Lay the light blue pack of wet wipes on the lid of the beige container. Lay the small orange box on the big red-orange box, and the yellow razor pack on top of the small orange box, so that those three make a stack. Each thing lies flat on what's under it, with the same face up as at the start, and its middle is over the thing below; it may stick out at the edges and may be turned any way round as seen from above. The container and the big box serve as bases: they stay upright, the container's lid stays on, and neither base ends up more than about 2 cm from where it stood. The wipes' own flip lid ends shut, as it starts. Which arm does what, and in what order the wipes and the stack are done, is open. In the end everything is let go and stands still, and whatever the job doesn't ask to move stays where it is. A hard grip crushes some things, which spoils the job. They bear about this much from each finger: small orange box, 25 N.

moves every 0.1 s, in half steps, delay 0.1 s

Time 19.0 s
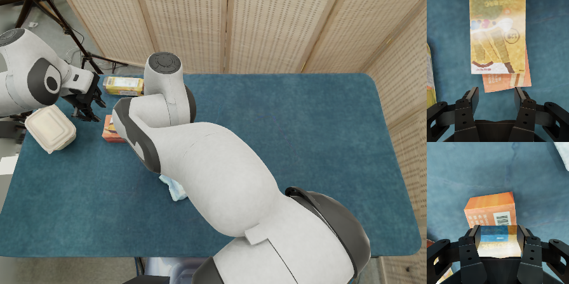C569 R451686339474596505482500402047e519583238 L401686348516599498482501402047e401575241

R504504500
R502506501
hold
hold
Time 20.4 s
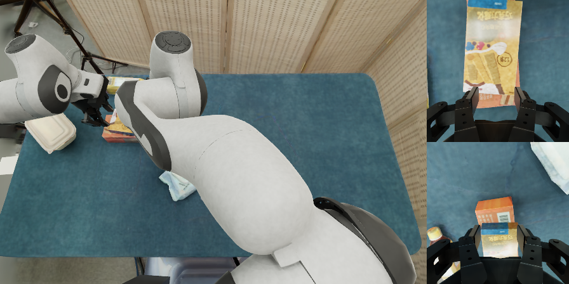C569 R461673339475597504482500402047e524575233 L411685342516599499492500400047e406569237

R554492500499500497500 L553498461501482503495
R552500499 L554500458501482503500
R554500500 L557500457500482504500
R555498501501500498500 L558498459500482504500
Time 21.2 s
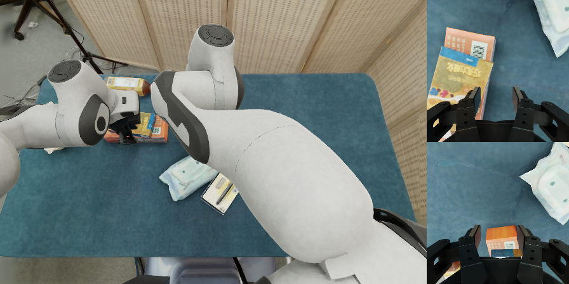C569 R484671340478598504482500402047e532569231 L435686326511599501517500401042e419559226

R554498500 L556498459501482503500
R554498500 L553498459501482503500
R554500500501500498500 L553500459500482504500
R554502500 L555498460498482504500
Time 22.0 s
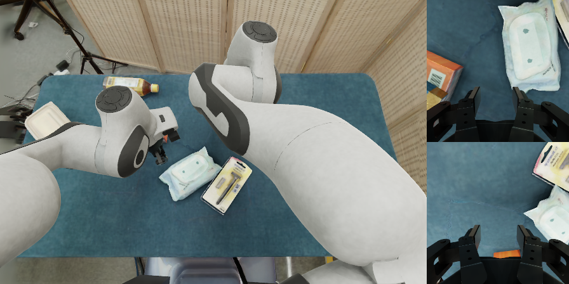C569 R507671341481598503482499402047e539566229 L459685310507600503541500409042e430554217

R552500499 L553500461498482504500
R554500500499500497500 L553498461498482504500
R555502501 L553498459498482504500
R555500501 L551498460500482504500
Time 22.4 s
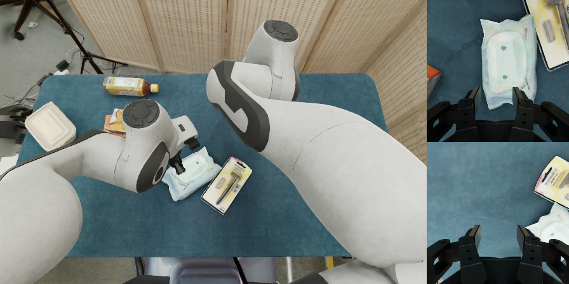C569 R516671341482598503481500402047e542565228 L470685303505600502551499414042e434553213

R554498500501500498500 L552498459500482504500
R551498501 L553500459498482504500
R551500501499498497500 L551500460498484504500
R555502501 L553500461498484504500
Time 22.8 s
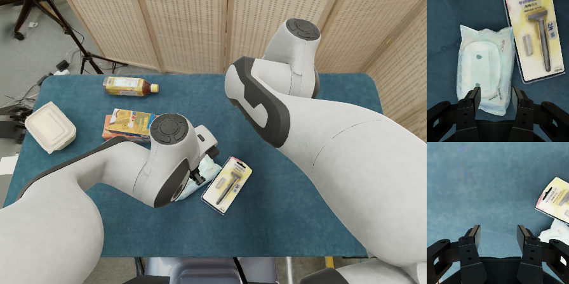C569 R529671341484599503482500402047e545564228 L483685293503600502563500422042e437552210

R555502501499500497500 L553502461498482504500
R552502503 L553504461498482504500
R548506501 L549516464498484504500
R548510501499500497500 L548526466498484504500
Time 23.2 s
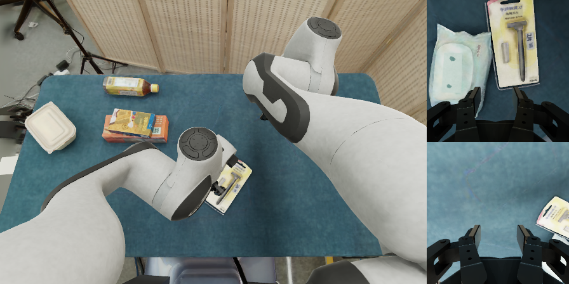C569 R541671341485599502482500402047e548564229 L495686285501600501572500431042e439552209

R546512502 L544528470499486502500
R525506503 L528516485500492500500
R512506504 L512520495
R505510503 L505528498501496503500
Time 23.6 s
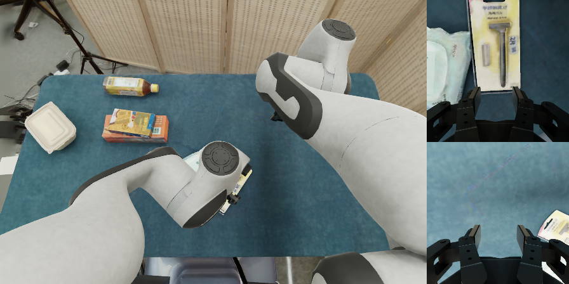C569 R549673341487599502482499402047e549565230 L503691280500600500577500437042e441554214

R508514502 L509534495
R510510503 L509526495
R505506503 L503514499500496500500
R504506502 L503514499
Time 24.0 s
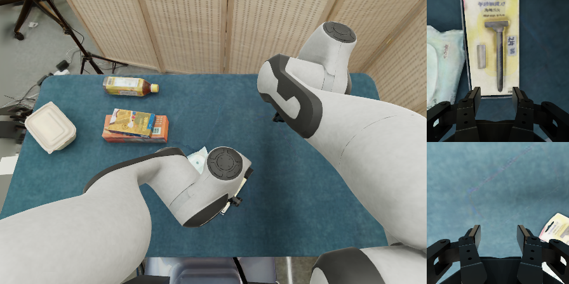C569 R550675341487599502482499402047e550566230 L504696279500600499579500438042e441556219

R504508502 L504514497
R505508503 L504516497
R505506503 L504514497
R504504502 L502512501
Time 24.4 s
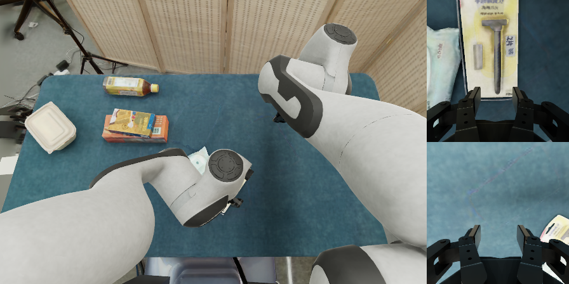C569 R551676341487599502482499402047e550566231 L505699278500600499579500439042e442557222

L502506501
hold
hold
hold
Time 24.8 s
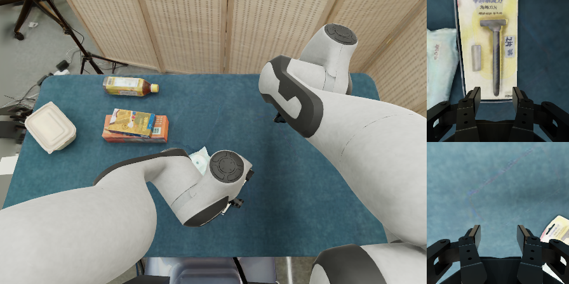C569 R551676342487599502482499402047e550566231 L506700278500600499579500439042e442558223

hold
hold
hold
hold
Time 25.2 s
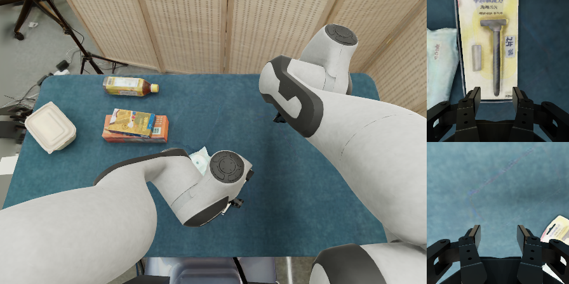C569 R551676342486599502482499402047e550566231 L506700278500600499579500439042e442558223

L497506501
L497512501
L497516501
L497518501500502500500
L496516503
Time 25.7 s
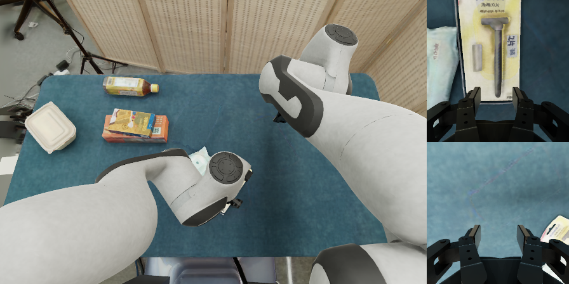C569 R551676342486599502482499402047e550566231 L505702278499600499579500439042e442559225

L499514502
L502514501
L502514501
L502516501
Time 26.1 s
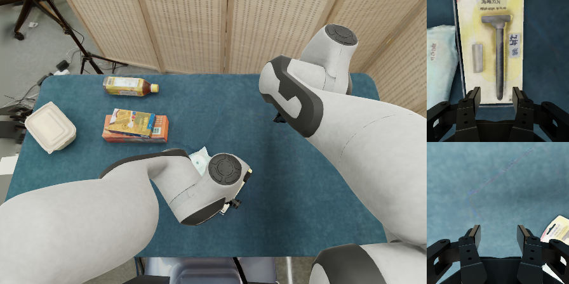C569 R551676342486599502482499402047e550566231 L504705278499600500579501438042e443560227

L502516501
L502516501
L502514501
L502516501
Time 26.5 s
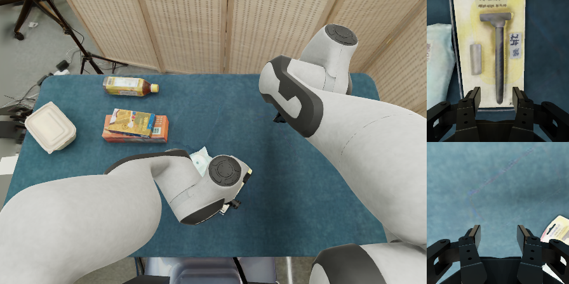C569 R551676342486599502482499402047e550566231 L504708278499600500579500438042e443561229

L502514501
L502514501
L502512501
L501512503
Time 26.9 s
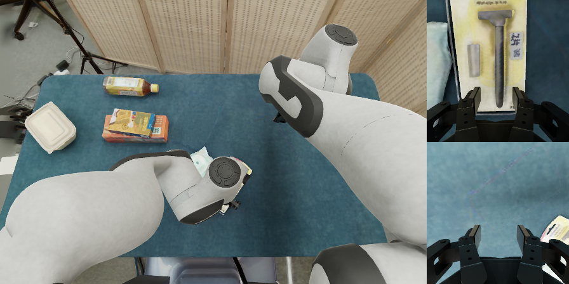C569 R551676342486599502482499402047e550566231 L504711278499600500579500438042e444563231

L502514501
L502514501
L500500500
hold
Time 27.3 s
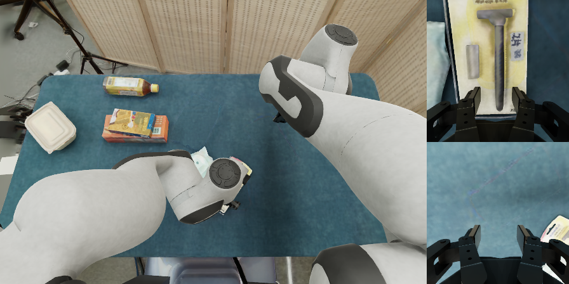C569 R551676342486599502482499402047e550566231 L504712278499600500579501438042e445563232

hold
hold
L501498498500500500488
L501496498500500500488
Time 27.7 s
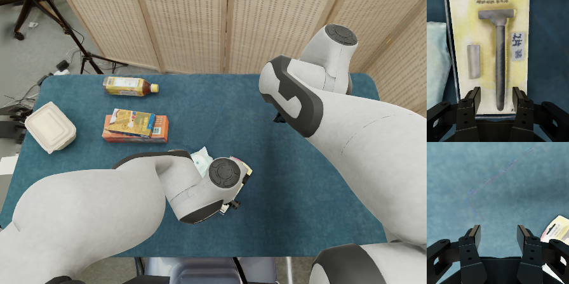C569 R551676342486599502482499402047e550566231 L504712279499600500579501438040e444563232

L498498499500500500461
L496500500500500500470
L498500499500500500471
L496500498499500502480
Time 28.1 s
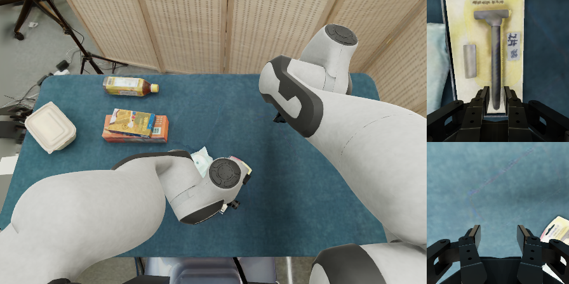C569 R551676342486599502482499402047e550566231 L505711278499600500579500438015e444563232

L498500499499500502489
L498502499499500502491
L498502499500500500491
L498502499500500500491
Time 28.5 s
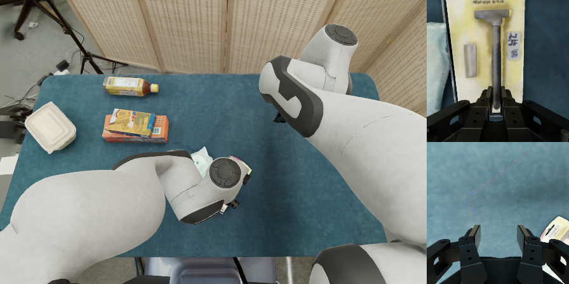C569 R551676342486599502482499402047e550566231 L505711278499600500579501438009e444563231

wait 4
L504494496
L511486492
L514468489
L514454494
L505466498
L500488500
